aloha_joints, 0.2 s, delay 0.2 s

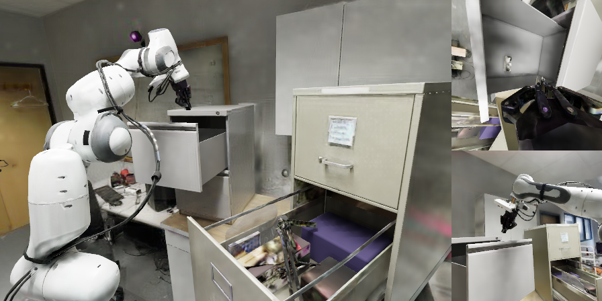R joints 20 9 -5 -59 0 100 89, 648 179 707, 52 14 -84, 81 24 54, 10. Camera -150 -576 768, 80 55 -25, 56 -83 -4
[0.348, 0.154, -0.087, -1.028, 0.007, 1.741, 1.561, 0.11]

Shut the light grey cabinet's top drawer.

[0.399, -0.305, -0.049, -1.672, -0.156, 2.049, 1.448, 0.11]
